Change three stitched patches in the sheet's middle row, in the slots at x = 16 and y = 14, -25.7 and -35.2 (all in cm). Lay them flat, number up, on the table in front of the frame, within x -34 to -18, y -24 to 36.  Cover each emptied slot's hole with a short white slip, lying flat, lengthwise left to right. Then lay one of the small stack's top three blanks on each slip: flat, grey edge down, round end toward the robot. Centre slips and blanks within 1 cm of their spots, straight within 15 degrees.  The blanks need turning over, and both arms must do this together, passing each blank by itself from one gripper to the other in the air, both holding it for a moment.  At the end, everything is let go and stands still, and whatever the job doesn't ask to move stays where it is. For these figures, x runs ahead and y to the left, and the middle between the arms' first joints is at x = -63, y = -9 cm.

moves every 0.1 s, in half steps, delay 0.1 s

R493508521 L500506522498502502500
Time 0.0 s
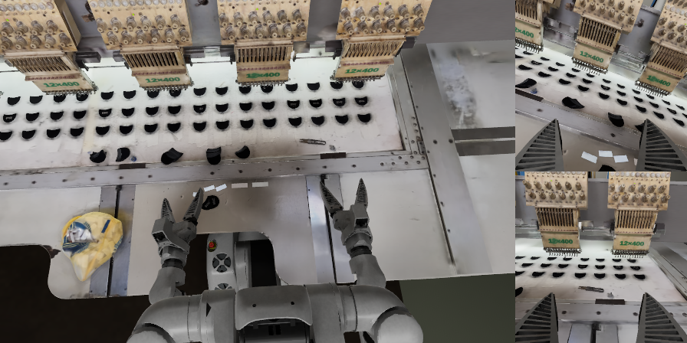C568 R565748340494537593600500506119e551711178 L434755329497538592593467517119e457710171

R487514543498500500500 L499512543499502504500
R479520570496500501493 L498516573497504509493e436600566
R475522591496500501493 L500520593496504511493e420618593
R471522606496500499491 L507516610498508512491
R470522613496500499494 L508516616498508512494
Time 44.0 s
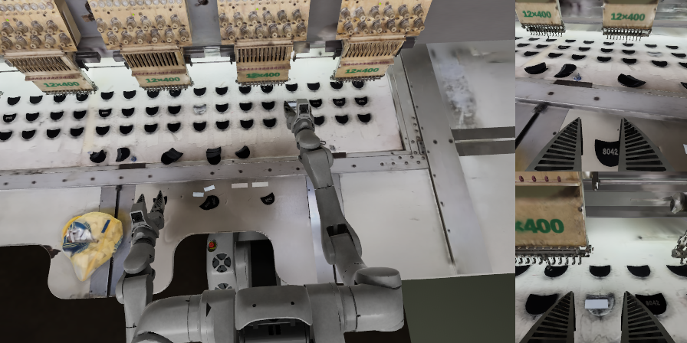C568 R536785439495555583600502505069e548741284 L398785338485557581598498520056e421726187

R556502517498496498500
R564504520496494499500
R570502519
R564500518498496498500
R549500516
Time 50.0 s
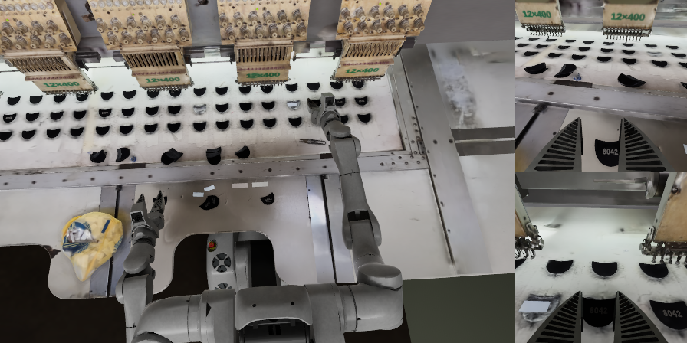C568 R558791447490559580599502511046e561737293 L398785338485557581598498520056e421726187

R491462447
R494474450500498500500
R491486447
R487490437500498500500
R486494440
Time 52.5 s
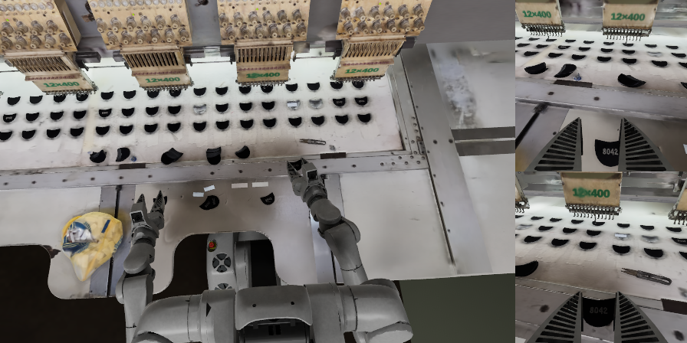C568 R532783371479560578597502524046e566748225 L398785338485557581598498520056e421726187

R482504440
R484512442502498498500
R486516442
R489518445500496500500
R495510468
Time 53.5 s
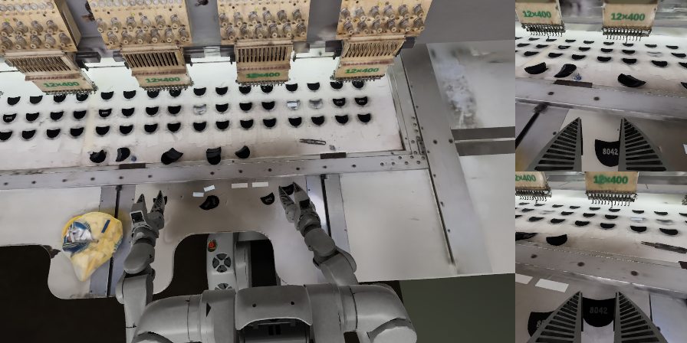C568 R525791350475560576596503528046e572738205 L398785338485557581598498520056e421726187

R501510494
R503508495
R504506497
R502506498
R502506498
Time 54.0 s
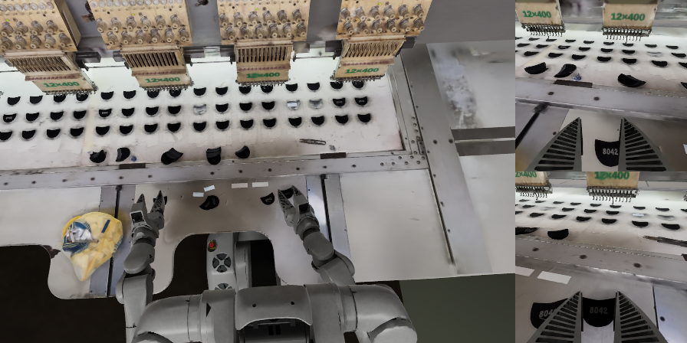C568 R524794348475560576596503528046e572737203 L398785338485557581598498520056e421726187

R504504497
R504500501
R505498503
R505498503
R503498504
R503496504
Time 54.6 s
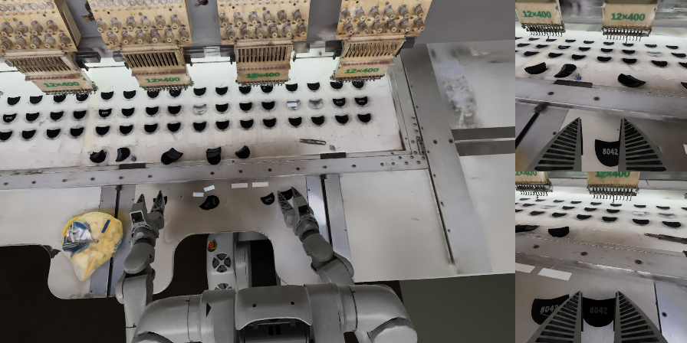C568 R524795347476560576596503528046e572736202 L398785338485557581598498520056e421726187

R503498504
R503498504
R502498502
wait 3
R500500502502498500514
R500500502500498500511
R502502498500500498505
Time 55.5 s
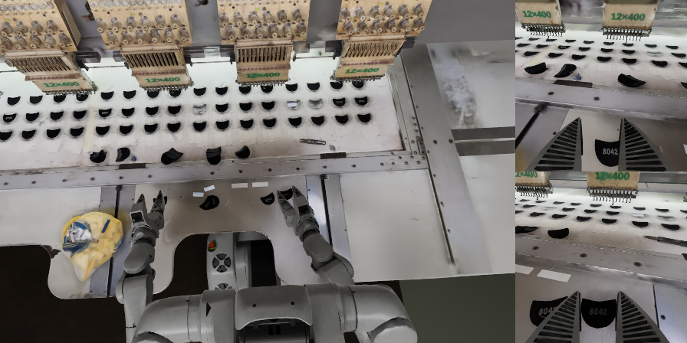C568 R525794348476559577596502528054e573736202 L398785338485557581598498520056e421726187

hold
R496498501
hold
hold
hold
R492484501
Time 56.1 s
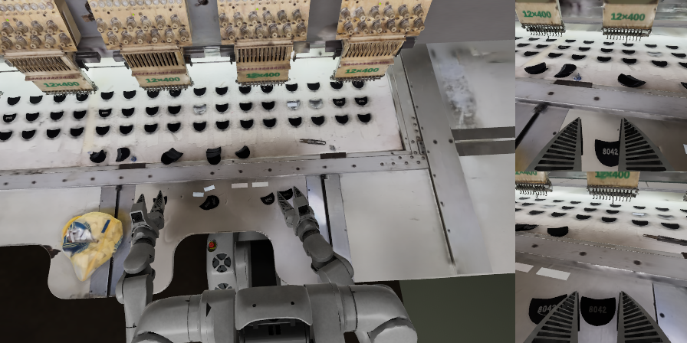C568 R525795347476559577596502528056e573736202 L398785338485557581598498520056e421726187

R484470503
R460462503
R440456504
R420464509502500502500
R411476511
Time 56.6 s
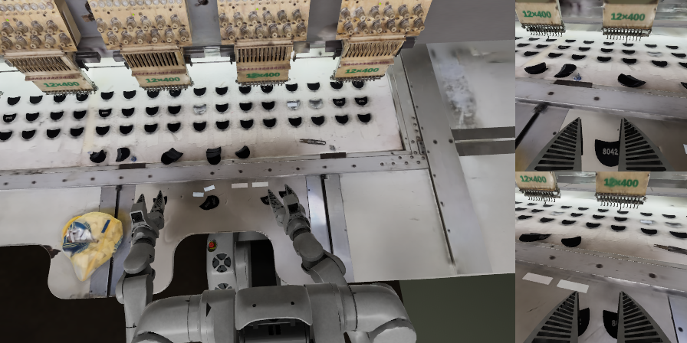C568 R514787347476559577596502529056e567738204 L398785338485557581598498520056e421726187

R406490510502500500500
R405496512502500500500
R403500512502498502505
R403500512502500502505
R445498511502500500505e467506520 Le498498500
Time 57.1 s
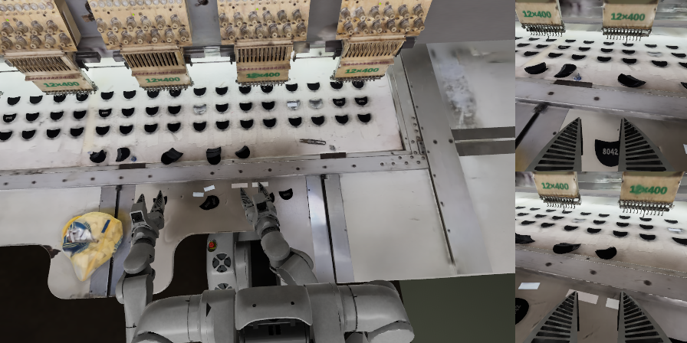C568 R488785348474558577595503530059e555742211 L398785338485557581598498520056e421726187

R443496512
R461500507e483506519 Le500498500
R482500503e505508517 Le500500500
Re521510515 Le500500500
R458504501502500500500
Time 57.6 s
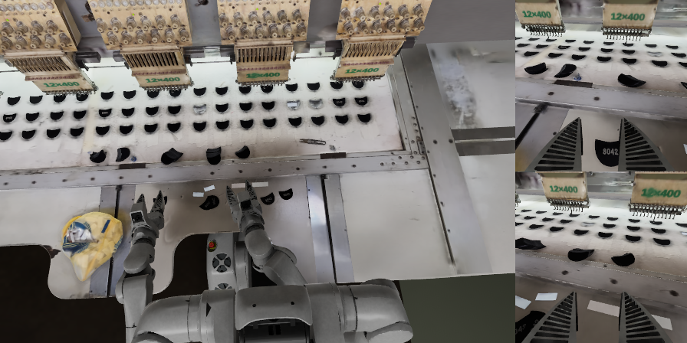C568 R478784350474557578595503530062e549744216 L398785338485557581598498520056e421725187

R458502503e487506518 Le500500500
R483498505e503508518 Le500500500
Re517510517 Le500500500
R460504503
R460504503e485504521 Le500500500
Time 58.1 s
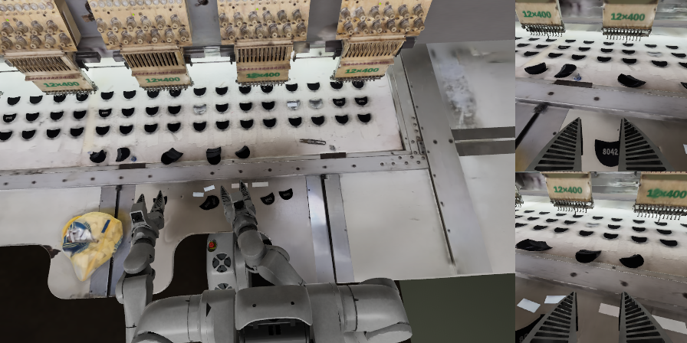C568 R472785350474557578595502530062e549746221 L398785338485557581598498520056e421725187

R483498505e503506518 Le500500500
R461500507502498500500
R460504503e487504520 Le500500500
R483498505e501506518 Le500500500
R470508505
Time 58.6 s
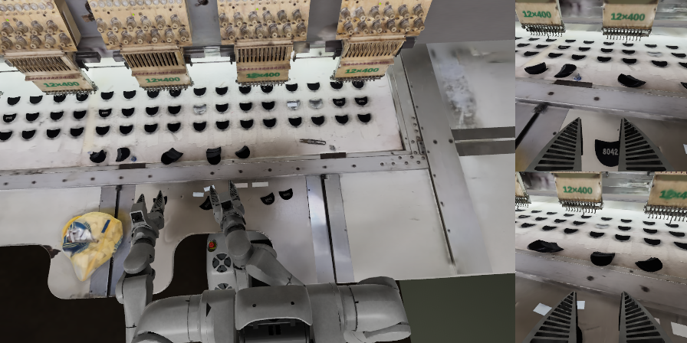C568 R463785350474556578595502531062e545747226 L398785338485557581598498520056e421725187

R472510503e493504519 Le500500500
R456510503502500502500
R470508505e491502520 Le500500500
R472516505
R468526505
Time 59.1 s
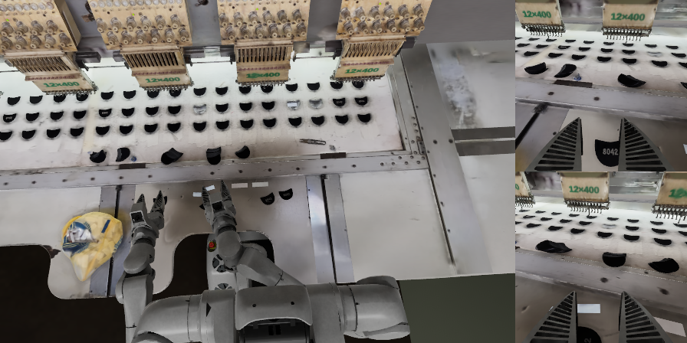C568 R455788351473555579595502531062e543747230 L398785338485557581598498520056e421725187

R472528501
R482522503
R490512502
R496504501
hold
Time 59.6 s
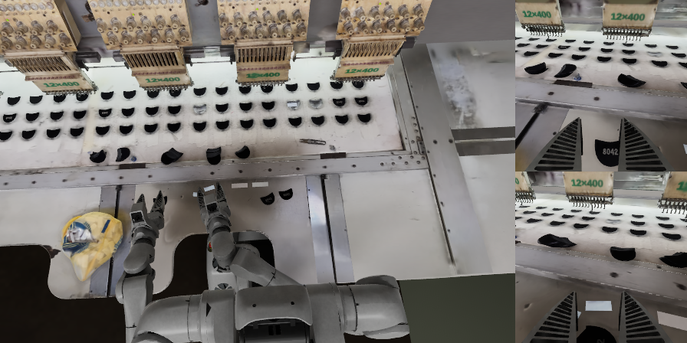C568 R451793351474555579595502530062e540747232 L398785338485557581598498520056e421725187

hold
hold
R498500500500500500467
R498500500500500500467
R500500500500500500486
hold
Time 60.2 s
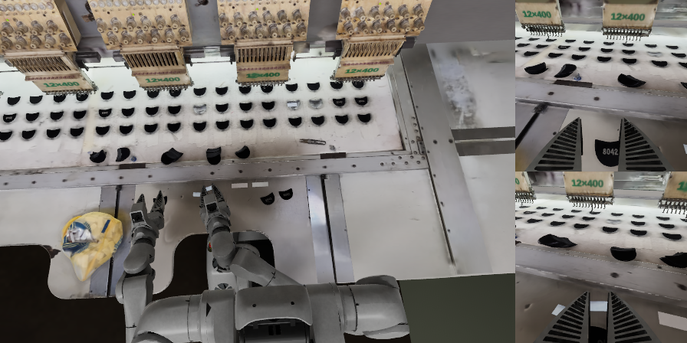C568 R450793351473555579595502530026e540747232 L398785338485557581598498520056e421725187

hold
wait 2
Re508504509 Le498498500
R500502498
R504504501502502500500
R502510498
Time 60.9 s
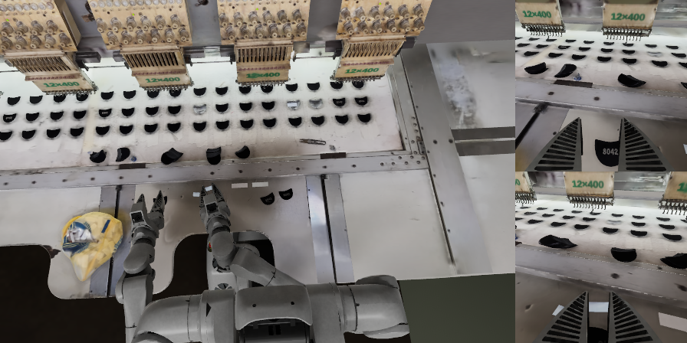C568 R450793351473555579595502530028e540747233 L398785338485557581598498520056e421725187

R502512498
R504510497
R502508498
R502508498
R499506496
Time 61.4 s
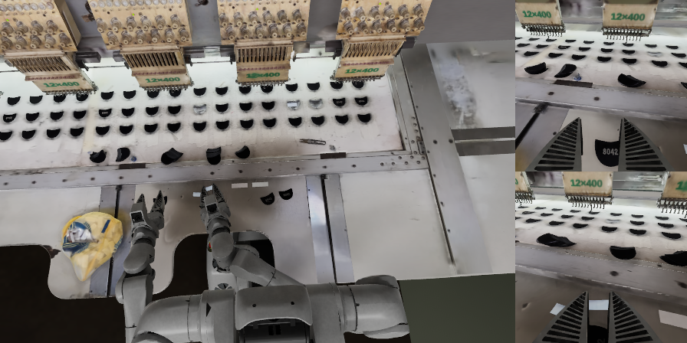C568 R451794351474555580595502530028e541747233 L398785338485557581598498520056e421725187

R499506496
R499506496
R499508496
R499508496
R500500500
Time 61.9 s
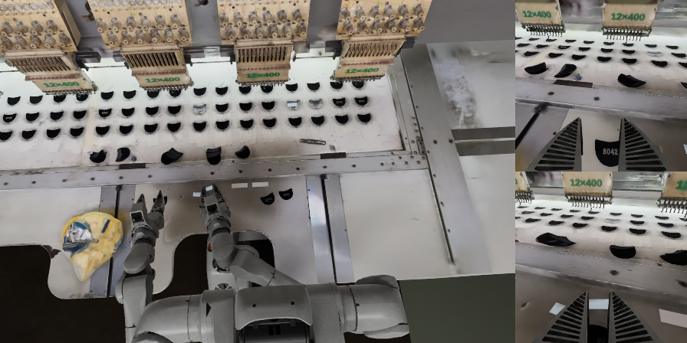C568 R451795351474554580596502530028e541747233 L398785338485557581598498520056e421725187

hold
hold
hold
hold
hold
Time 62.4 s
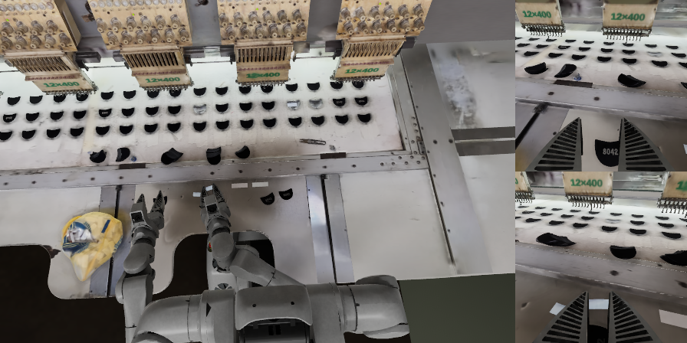C568 R451795351474554580595502530028e541747233 L398785338485557581598498520056e421725187

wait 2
R500502500
R500504500
Re496496490
Re496496490
R500504498500502502495
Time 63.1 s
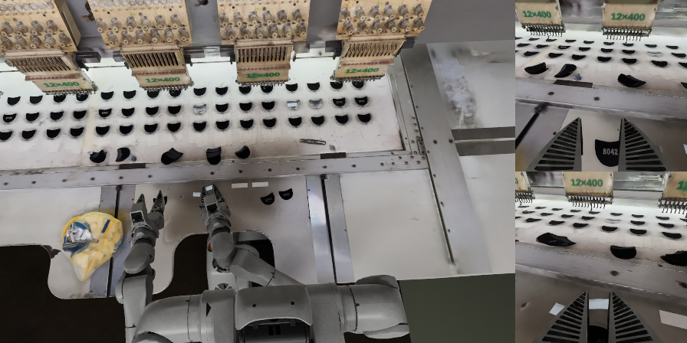C568 R451795351474554580595502530028e541747233 L398785338485557581598498520056e421725187

R502502500500500500495
R500502498500500500495
R500502498500500500495
R500502500500500500495
R500502500500500500495
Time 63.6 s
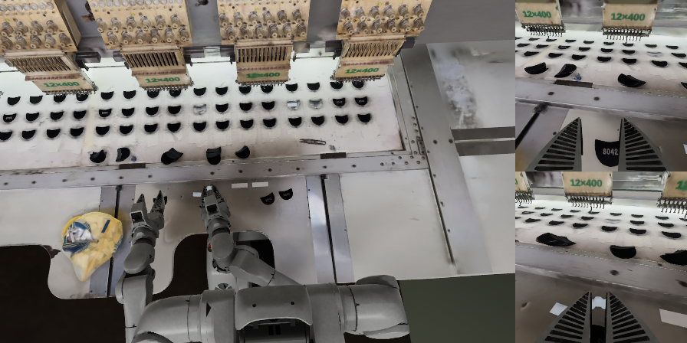C568 R451795351474554580596502530019e540747232 L398785338485557581598498520056e421725187

R500502500500500500495
R502502500500500500495
R502502500500500500495
R502500500500500500495
R502500500500500500495
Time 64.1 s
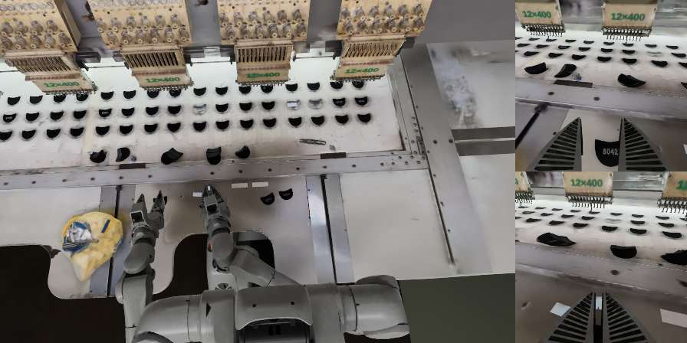C568 R450795351474554580595502530008e540747232 L398785338485557581598498520056e421725187

R502502502500500500495
R502502502500500500495
R500500502500500500495
R500500502500500500509e506504509 Le498498500
R502490500
R502490500e503502504 Le500500500
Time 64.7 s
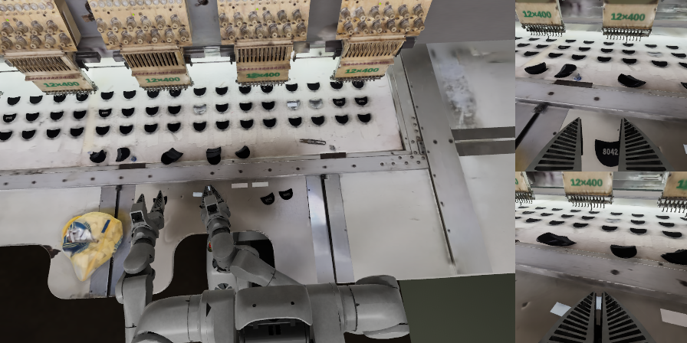C568 R451795351474554580595503530007e541747233 L398785338485557581598498520056e420725187

R500482498e500500500
R497462492
R496446489
R494464491
R495486495
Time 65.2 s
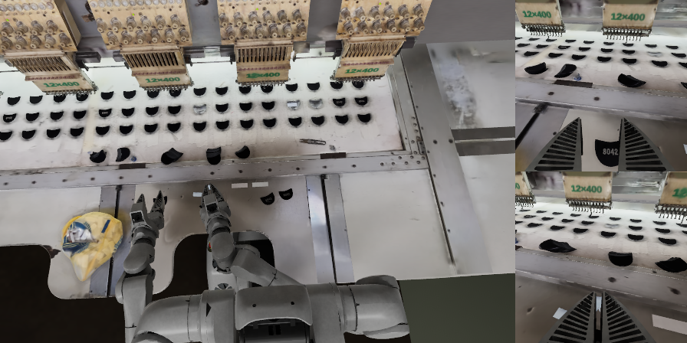C568 R451788350474554580595502530007e541747232 L398785338485557581598498520056e420725187

R495496497
R495494497
R495494497
R496494499
R498496498
hold
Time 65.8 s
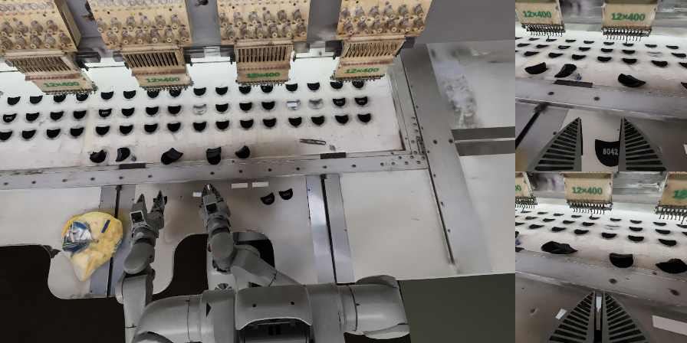C568 R451788350474554580595502530007e541747232 L398785338485557581598498520056e420725187

hold
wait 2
R507482507
R517462515500502500500
R536458534
R546462543500504500500
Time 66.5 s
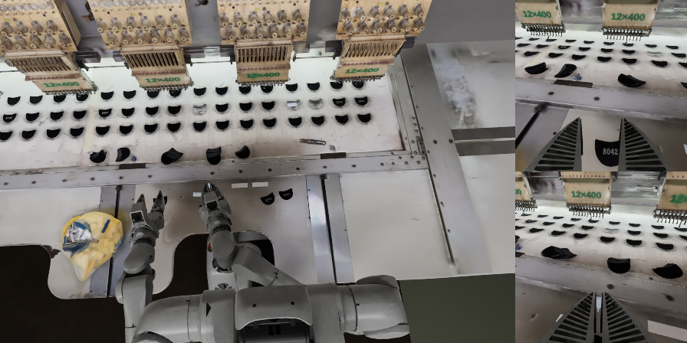C568 R453783351474555580596503529007e540747232 L398785338485557581598498520056e420725187

R544468543e484494491
R546478545502504500500e482492487
R549492540
R555494548500504500500
R536496532
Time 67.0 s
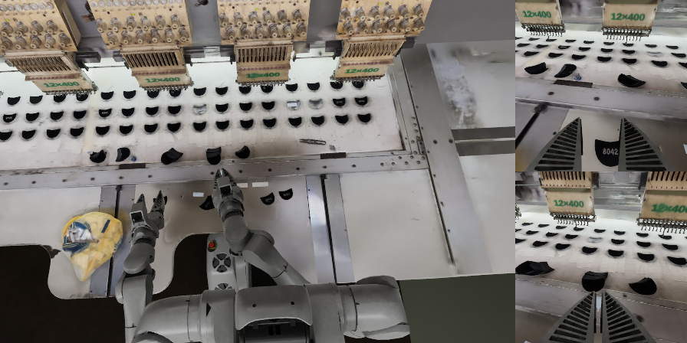C568 R465777362477554581596503526007e539747233 L398785338485557581598498520056e420725187

R534496535e495500507
R548498545500502500500e498502511
R557500549500506500500
R534500533
R536498534
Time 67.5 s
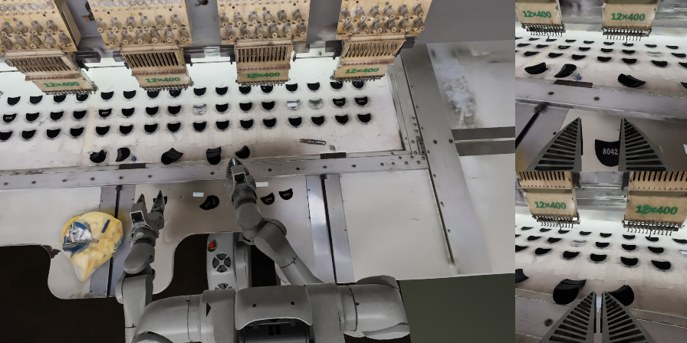C568 R476777372479555581597503524007e540747236 L398785338485557581598498520056e420725187

R548498545500502498500
R558496555502504498500
R534496535
R539496536500502500500
R548496547500504500500
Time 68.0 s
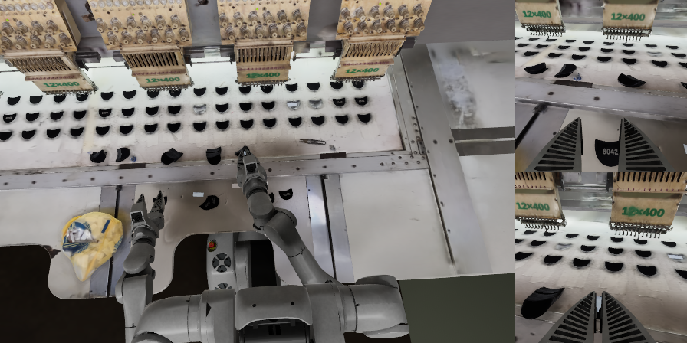C568 R486777381481555581598502522007e542749241 L398785338485557581598498520056e420725187

R558494555
R534498535
R536500534502502500500
R548502545500504500500
R560496555
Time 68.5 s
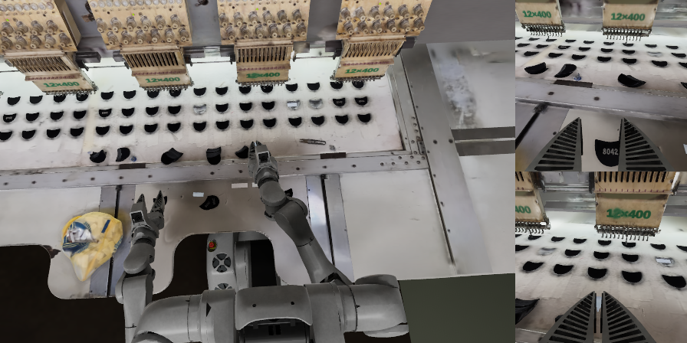C568 R497777390482555582598503519007e545749248 L398785338485557581598498520056e420725187

R537496536
R539498536502502498500
R548500545500504500500
R560498555
R537496536
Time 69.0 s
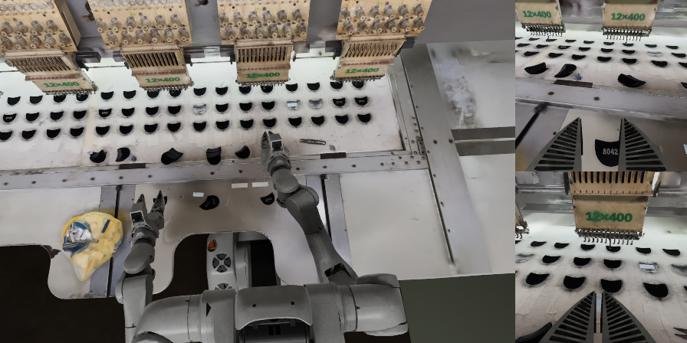C568 R508777401485555582599503517007e548750255 L398785338485557581598498520056e420725187

R539496536502504498500
R548498545
R560496555500504500500
R539494538
R539494536
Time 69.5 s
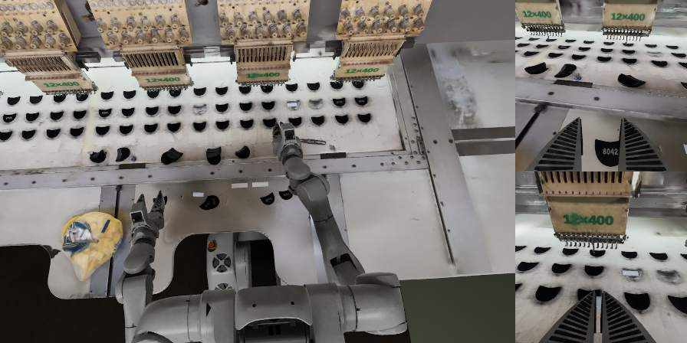C568 R519777410487555582599502514007e551749263 L398785338485557581598498520056e420725187

R550496546502502500500
R564494556502506500500
R537492538
R537490538 L512502500500502500500
R549492549502502500500 L523502502500504500500
